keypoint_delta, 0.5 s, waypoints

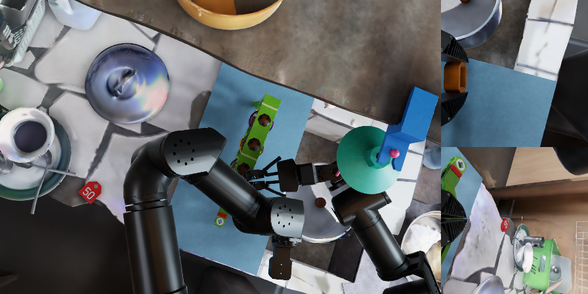R 176 1024 47, -94 33 -11, -12 -1 99, 0. L 260 1127 -72, -1 100 -9, -99 0 10, 38. Camera 1380, 12 98 13, 99 -12 0

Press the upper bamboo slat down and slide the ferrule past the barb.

R502507500500502500500502500 L500500500537501496463501504
